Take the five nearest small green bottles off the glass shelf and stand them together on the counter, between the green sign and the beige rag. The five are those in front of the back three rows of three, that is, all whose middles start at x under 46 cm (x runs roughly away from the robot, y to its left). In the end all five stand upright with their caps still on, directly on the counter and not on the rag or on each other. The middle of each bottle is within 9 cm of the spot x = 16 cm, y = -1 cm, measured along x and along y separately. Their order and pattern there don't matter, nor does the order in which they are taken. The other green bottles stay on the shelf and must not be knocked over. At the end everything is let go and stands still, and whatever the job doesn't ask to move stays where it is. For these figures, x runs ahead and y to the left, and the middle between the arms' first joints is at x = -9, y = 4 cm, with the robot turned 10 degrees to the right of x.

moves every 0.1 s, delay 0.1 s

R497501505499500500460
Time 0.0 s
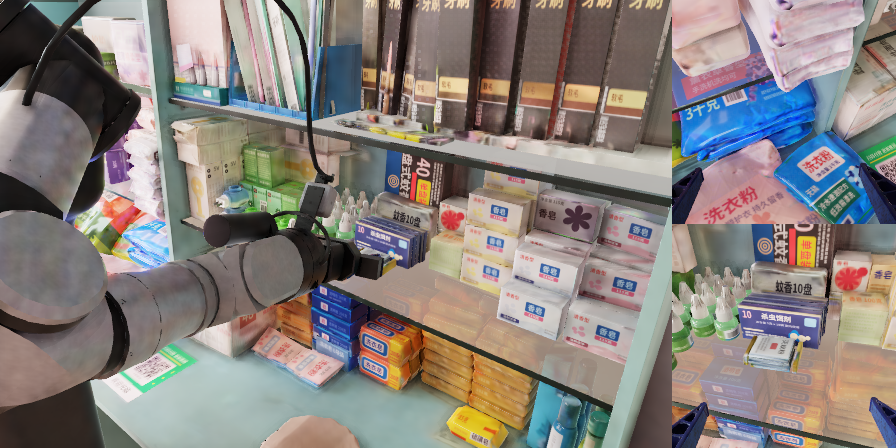C523 R506588435540525588591500459104e448543319 L351591530571559538547500412103e282539442

R494502509498500501460
R485502522497499502460
R478504532496499502469
R470503544495498502482
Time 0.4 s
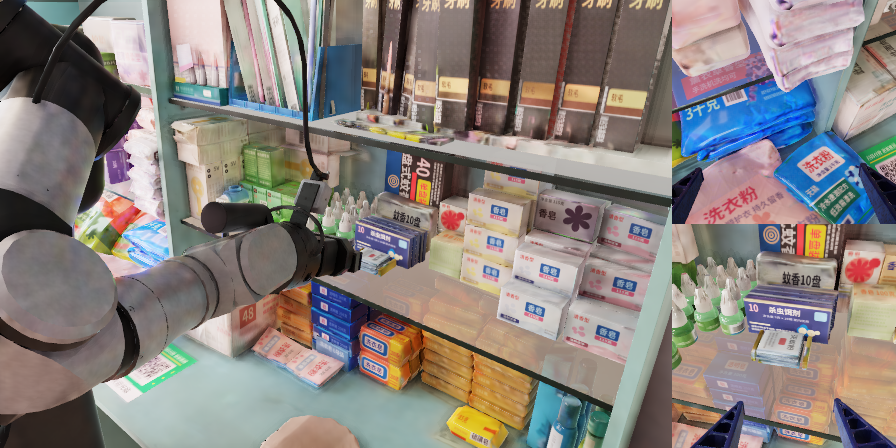C523 R503589441539530587591500459052e449549322 L351591530571559538547500412103e282539442

R466505551494498503494
R463503555494497503500
R462504555494497504500
R465503551495497503500
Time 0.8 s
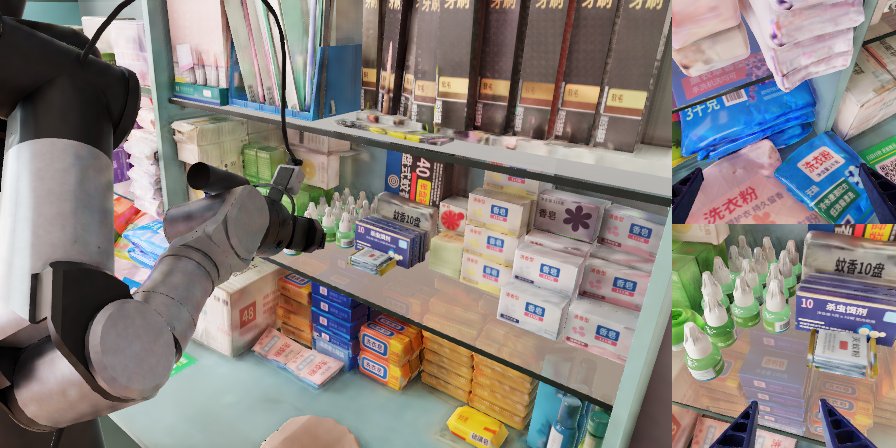C523 R490593460536541584592499460041e451568338 L351591530571559538547500412103e282539442

R468503546495498503500
R476504536495499503500
R480503530497498502500
R487503519498499501500
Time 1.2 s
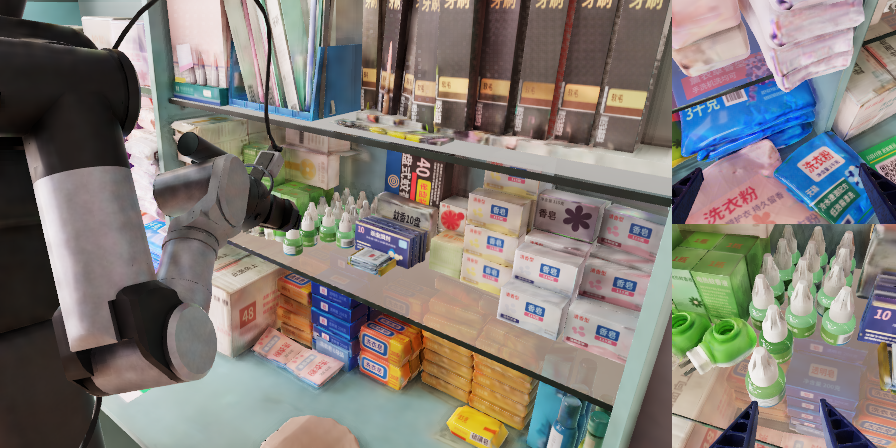C523 R479594477533548581593500462041e452581360 L351591530571559538547500412103e282539442

R491503511498499501500
R496501505
R499501502
hold
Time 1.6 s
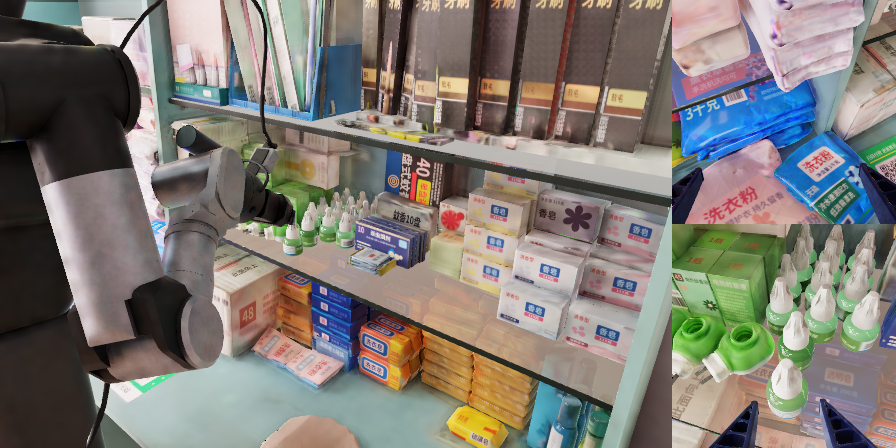C523 R476595482532550581593500463041e452582367 L351591530571559538547500412103e282539442

hold
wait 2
R501504504
R502508508
R505515515
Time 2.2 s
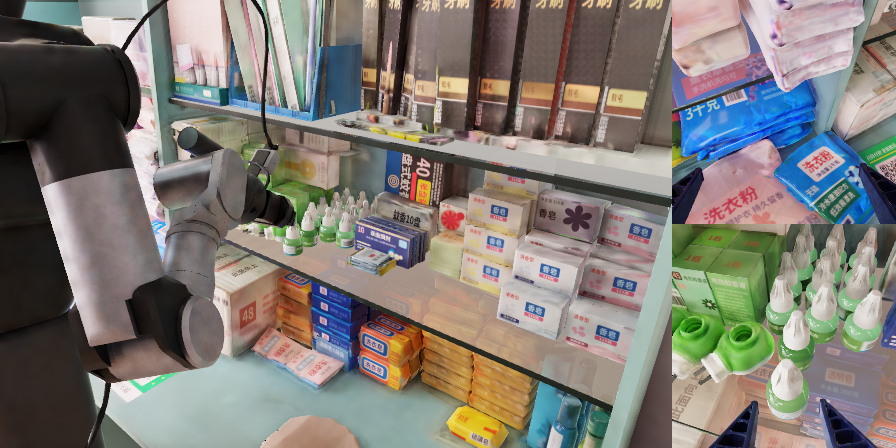C523 R476596483532550581593500463041e452583368 L351591530571559538547500412103e282539442

R508521520
R507521519
R506518515
R504511510
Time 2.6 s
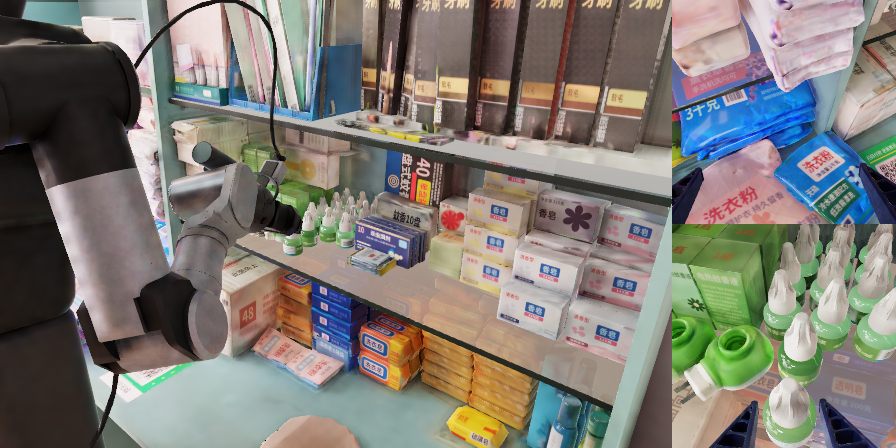C523 R479604490532550581593500463041e452583372 L351591530571559538547500412103e282539442

R502506505
R501502503500500499476
R500501502500500500476e507498500
R500501501500500500487e507498500
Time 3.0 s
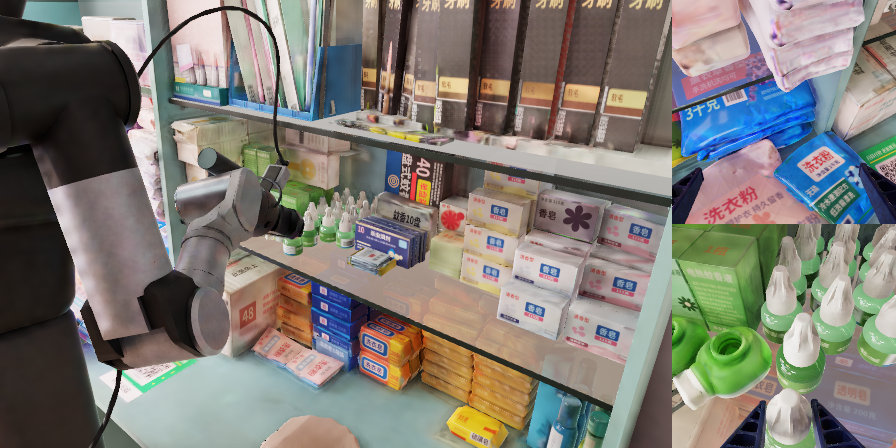C523 R480606492532550581593500463028e453583374 L351591530571559538547500412103e282539442

R500501500500500499492
R498492496500500500492
R495484493500500501492
R494479491
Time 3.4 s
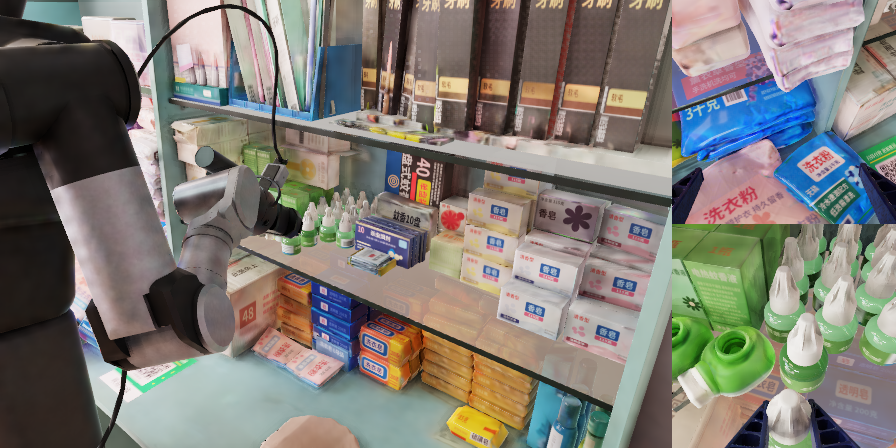C523 R479604491531550581593500464026e454583373 L351591530571559538547500412103e282539442

R493481489
R496489492
R499496497
hold
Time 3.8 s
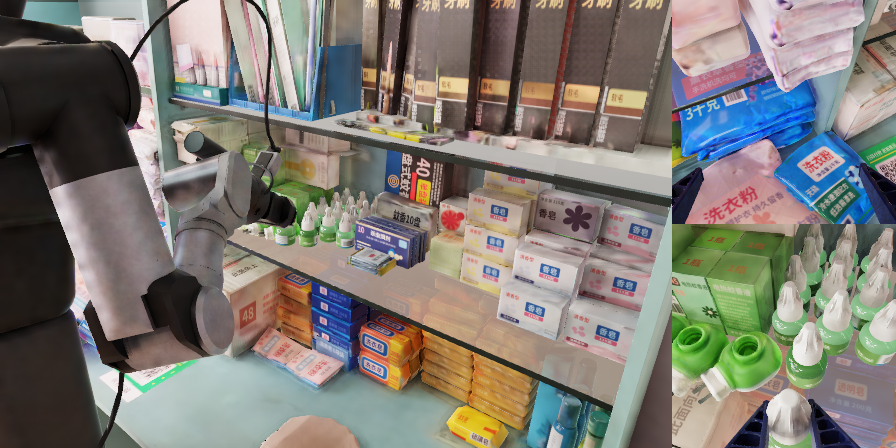C523 R477599488531550581593500464026e454583372 L351591530571559538547500412103e282539442

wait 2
R497500494500499500490
R492500489500497500490
R479502477500492500490
R469504468500488499490
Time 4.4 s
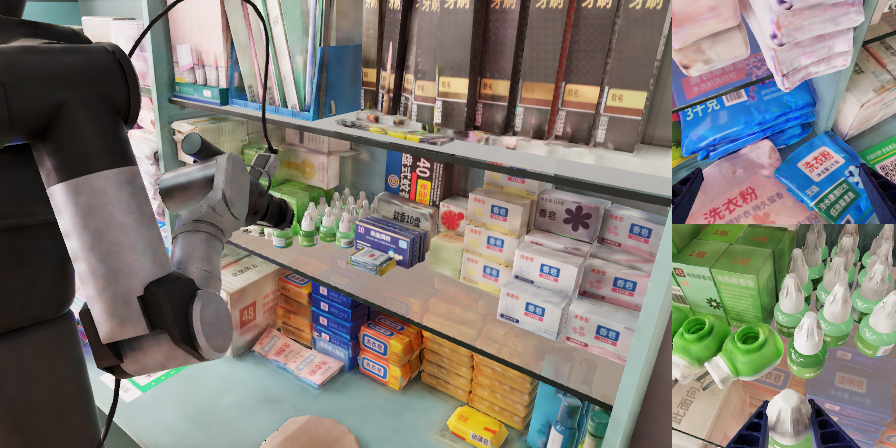C523 R474599485529550582594500467026e454581367 L351591530571559538547500412103e282539442

R458515464500485500490
R449523464500483500490
R447537473499485501490
R448544484499487501490
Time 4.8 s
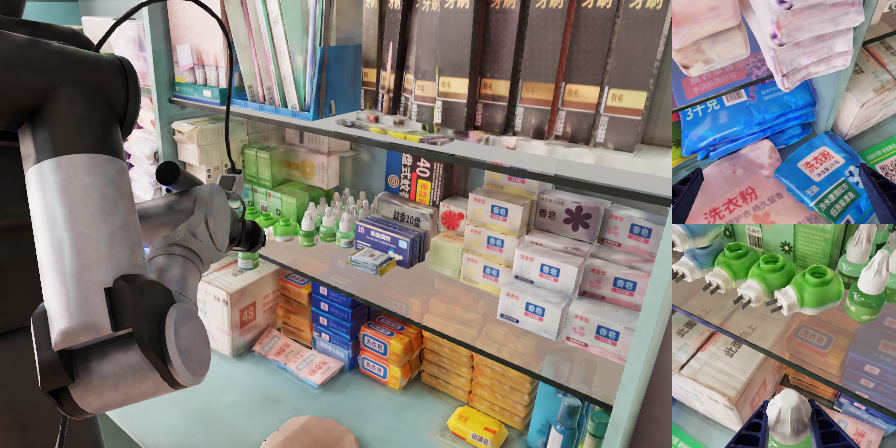C523 R457606472511549586599499488026e453575348 L351591530571559538547500412103e282539442

R451552491499489501490
R453555496499490500490
R454556499499491500490
R454556499499491501490
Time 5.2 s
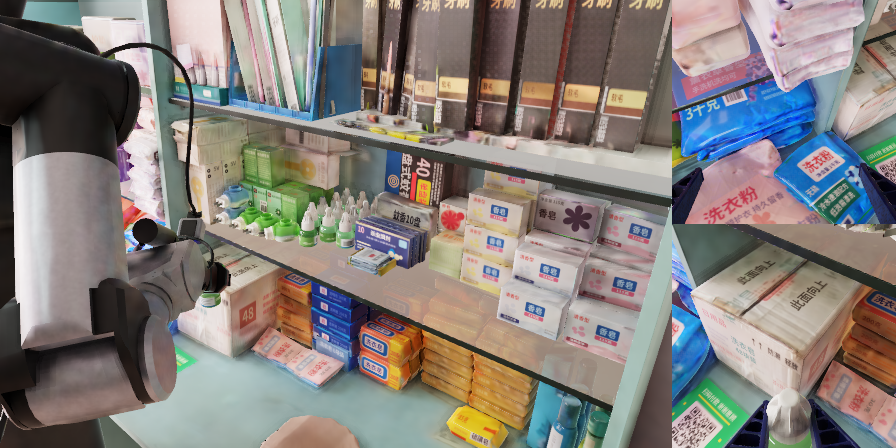C523 R437626469497549587600499504026e446575344 L351591530571559538547500412103e282539442

R462560498499492501490
R471562499499494500490
R484560499499497499490
R491556499
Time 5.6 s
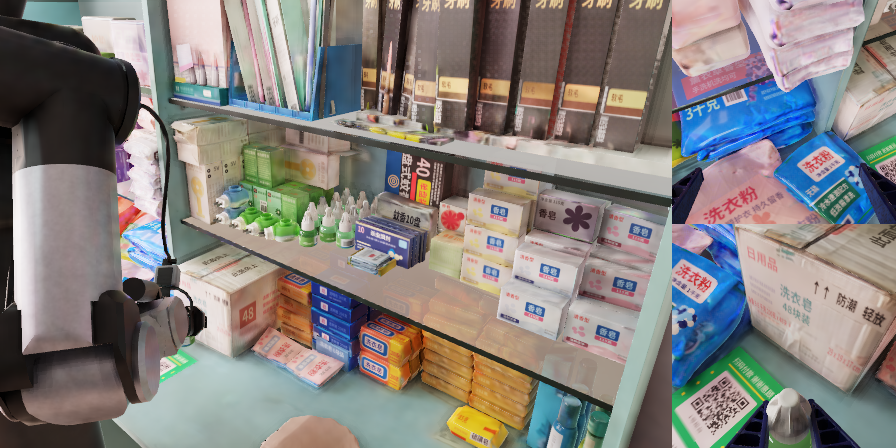C523 R423649469488549586599500514026e440579351 L351591530571559538547500412103e282539442

R498549498
R501543499
R502534499
R502526499
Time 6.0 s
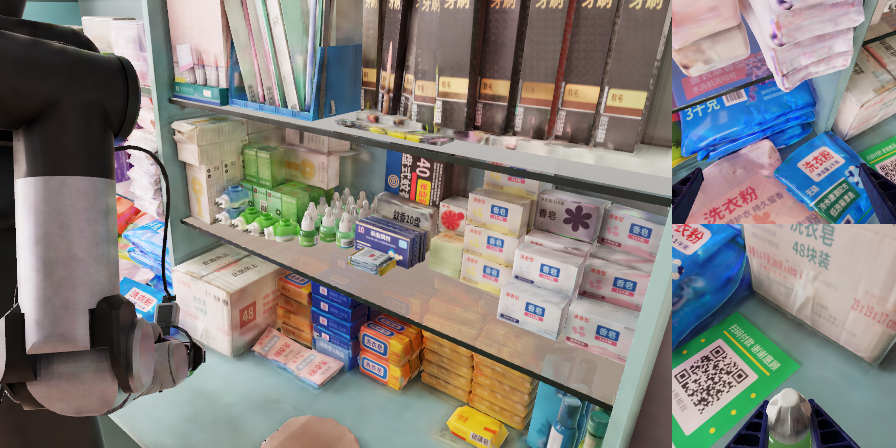C523 R421668469488549586599500514026e435584360 L351591530571559538547500412103e282539442

R501516500
R501509501
R501504501500499500515
R501502501500499500515
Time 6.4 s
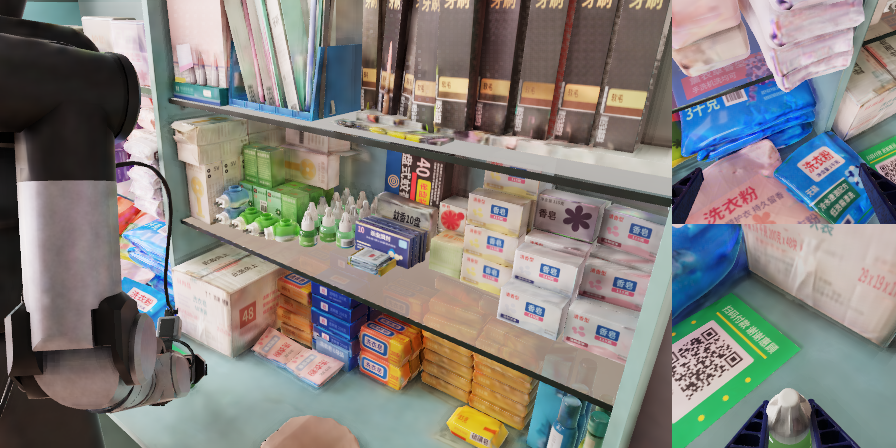C523 R421674468488550586599500514028e434585365 L351591530571559538547500412103e282539442

R500501501500500500510
hold
hold
hold
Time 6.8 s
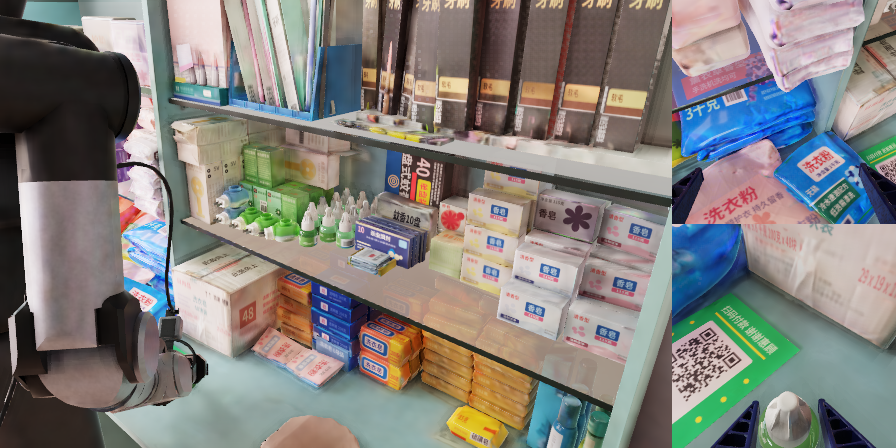C523 R422674469487550586599500515039e434585365 L351591530571559538547500412103e282539442

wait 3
R500494499
R500488498
R501472497
R501458497
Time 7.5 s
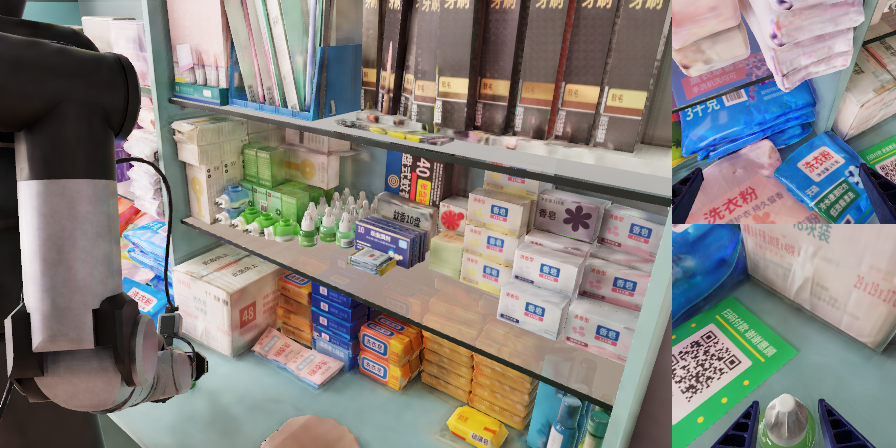C523 R422671468488550586599499514039e435584362 L351591530571559538547500412103e282539442

R508444499501501501500
R514437499501503501500
R525437502501506500500
R533440504501507501500
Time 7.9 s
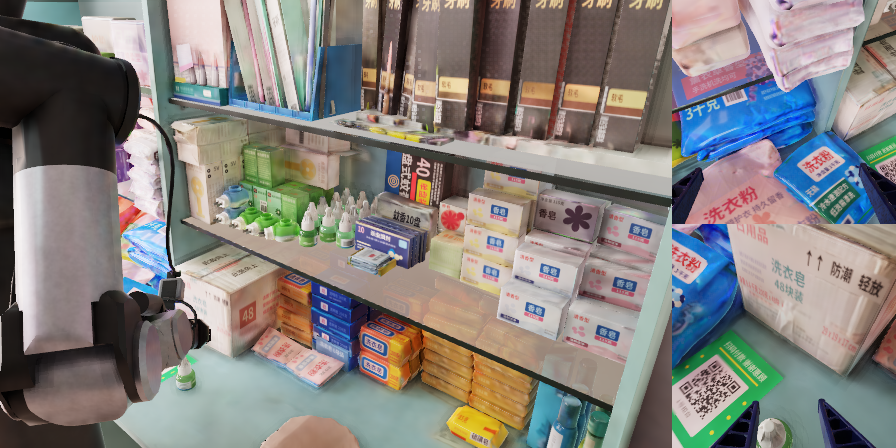C523 R427649467491551586599500511039e441579350 L351591530571559538547500412103e282539442

R539441504501508500500
R539442504501508499500
R538443504501508500500
R539443504501508500500
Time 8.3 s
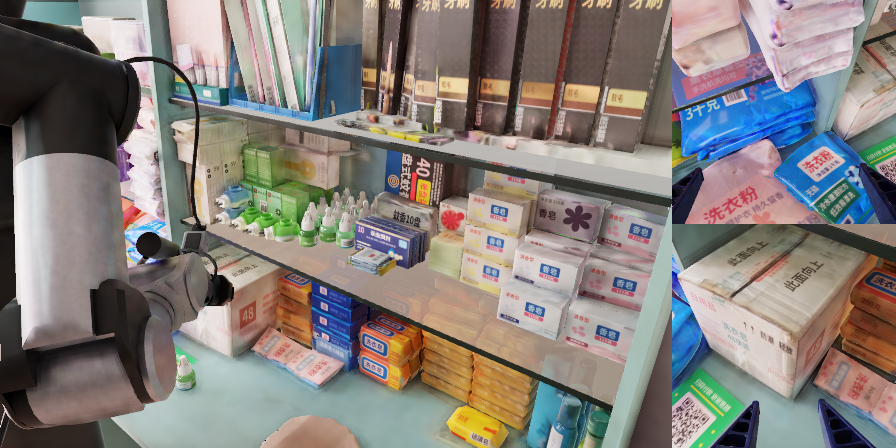C523 R443627468501551586600500499039e448574344 L351591530571559538547500412103e282539442

R541444509502508500500
R542445513502509500500
R545453522501511499500e517511530
R547459530501512499500
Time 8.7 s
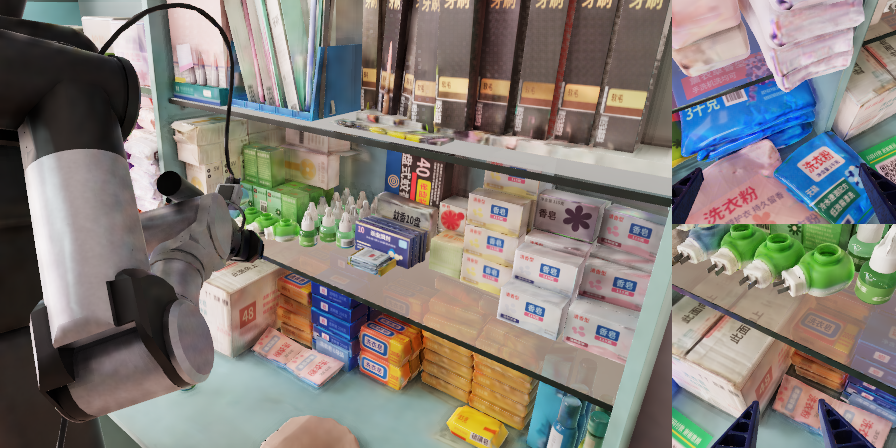C523 R460606471512551585599500486039e456574349 L351591530571559538547500412103e282539442

R543471536501512499500
R540482538501511499500
R530492534501509500500
R525496528500508500500
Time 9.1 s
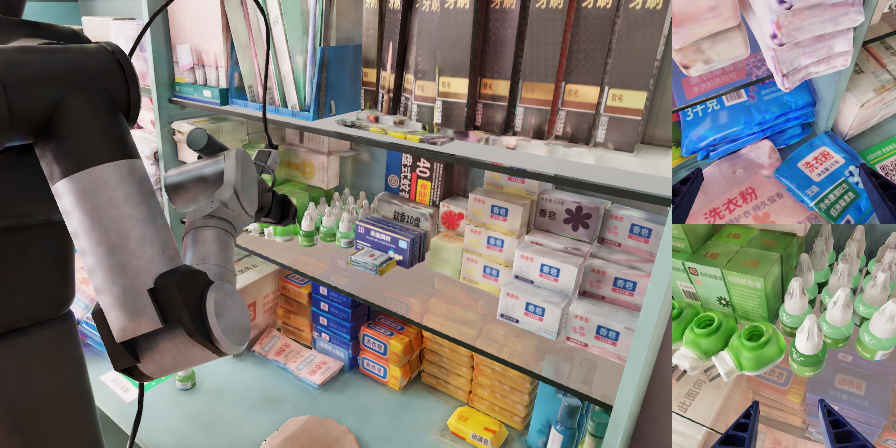C523 R477596485526550583595500470039e461579367 L351591530571559538547500412103e282539442

R515500518499505500500
R510499512500503500500
R504500505
R501500502
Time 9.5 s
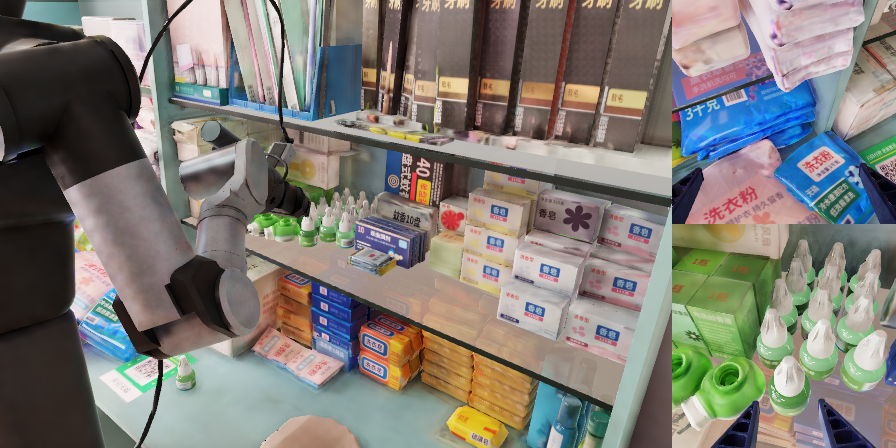C523 R483595492532550581593500464039e461580377 L351591530571559538547500412103e282539442

hold
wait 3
R502504504
R503508508
R505515515
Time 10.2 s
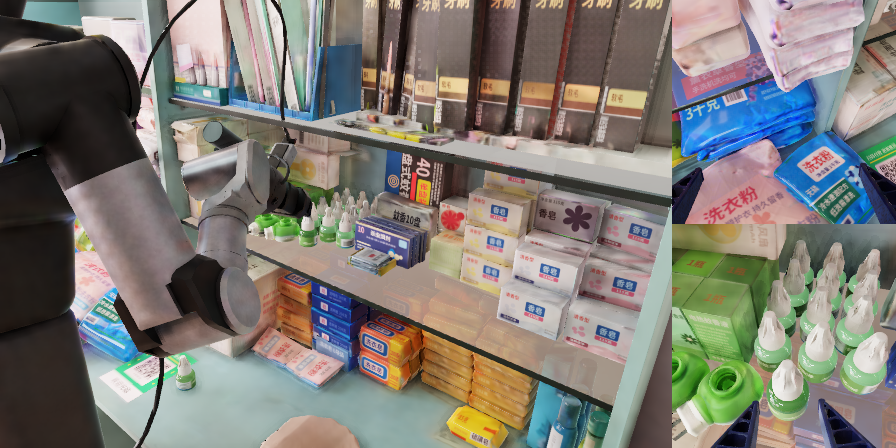C523 R484596494532550580593500463039e461581378 L351591530571559538547500412103e282539442

R507521520
R507521518
R506517515
R504511509
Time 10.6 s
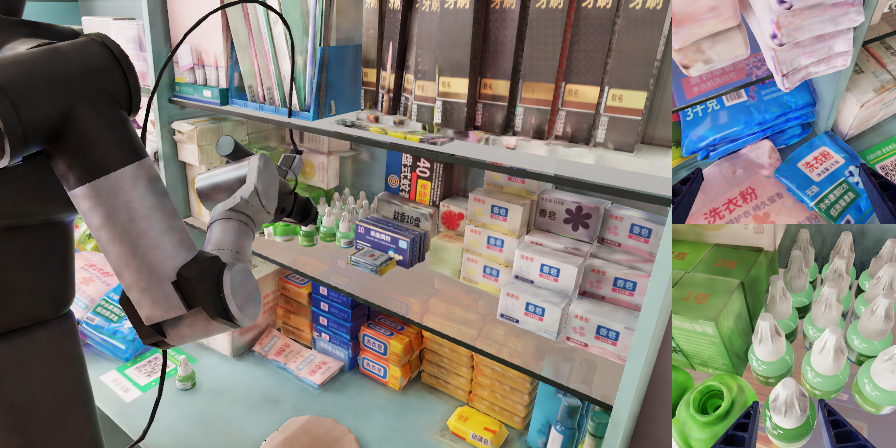C523 R486604501532550581593500463039e461581382 L351591530571559538547500412103e282539442

R502506505
R501503503500500500477
R500501503500500500477
R500500501500500500488
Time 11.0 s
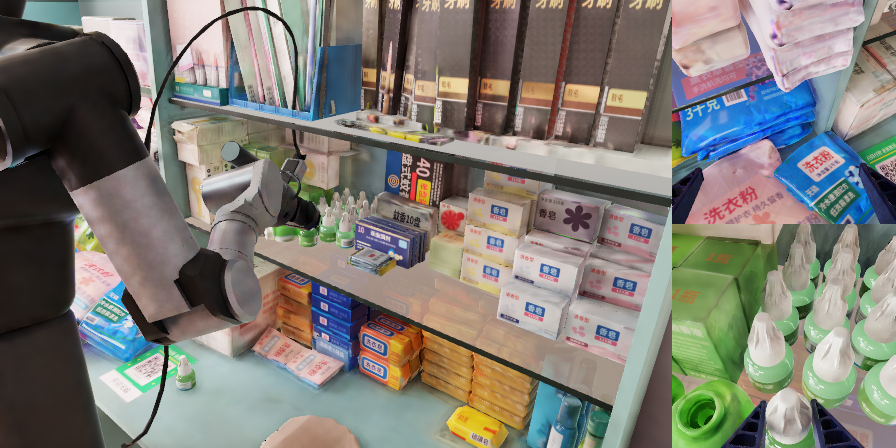C523 R487606503532550580593500463028e461581384 L351591530571559538547500412103e282539442

R500500500500499500492
R497492497500499500492
R495483493500500499492
R493479491
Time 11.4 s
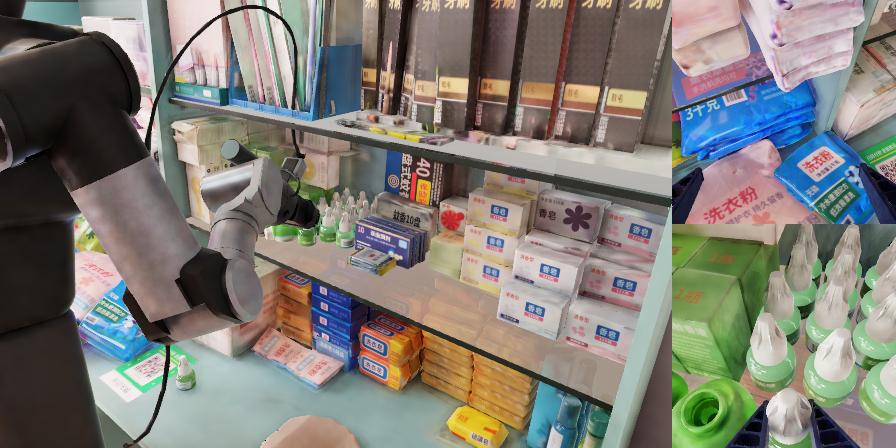C523 R486604502532551580593500463026e461581384 L351591530571559538547500412103e282539442

R493481489
R496489493
R499496498
hold
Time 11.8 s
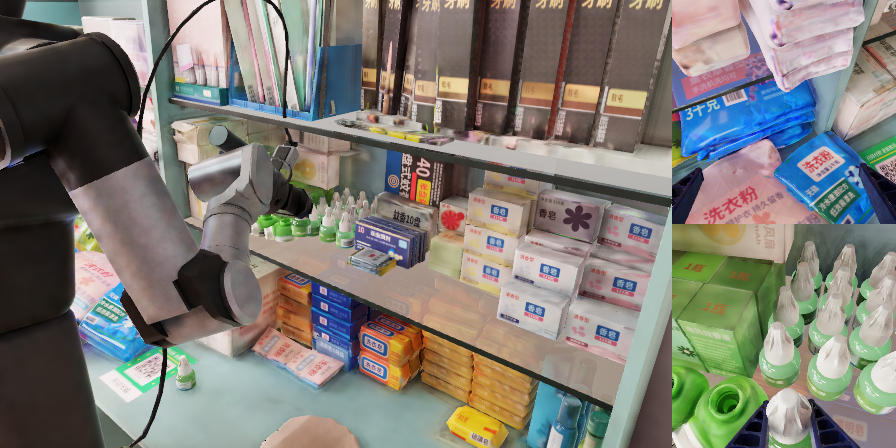C523 R484599499532550581593500463026e461581382 L351591530571559538547500412103e282539442

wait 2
R496499493500499500490
R492499488500497500490
R480500474500494500490
R470499463500491500490
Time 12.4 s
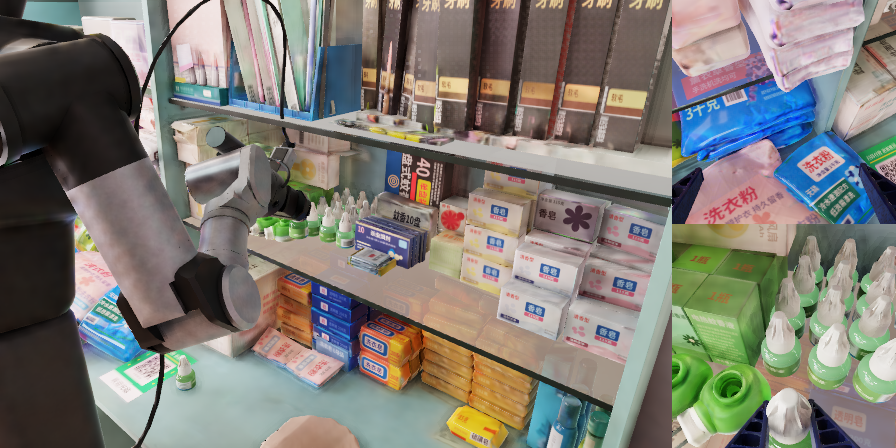C523 R482599495530550581594500466026e461580377 L351591530571559538547500412103e282539442

R459504455500488501490
R454507451500487500490
R450523456500486500490
R450534466500486500490
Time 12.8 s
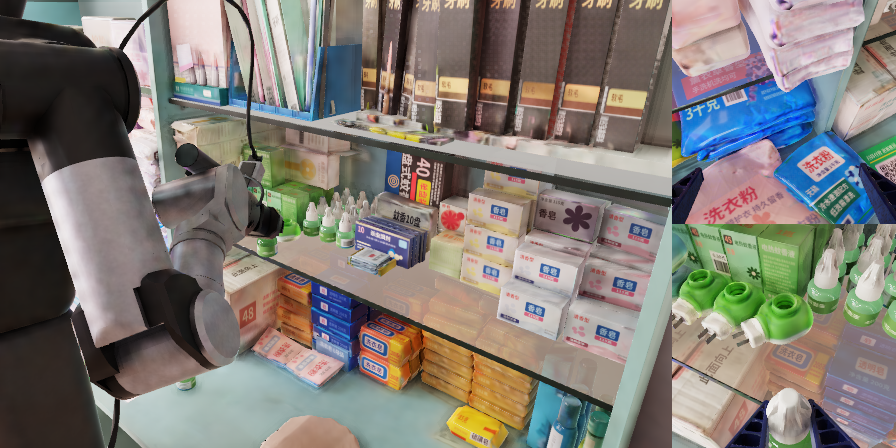C523 R465601477516549585598499482026e458577356 L351591530571559538547500412103e282539442

R455550479499487501490
R459560490499487501490
R463566495498488500490
R465566498498489500490
